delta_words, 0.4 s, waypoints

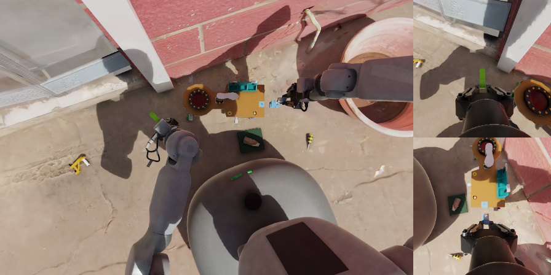R 291 968 195, -26 97 0, 2 0 100, 13. L -182 989 110, -38 87 32, 67 1 74, 17. Camera 1142, 0 100 5, 100 0 0

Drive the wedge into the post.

R right 0 tipaway 0 close 13 L right 156 up 37 near 6 cw 18 tipright 1 close 17
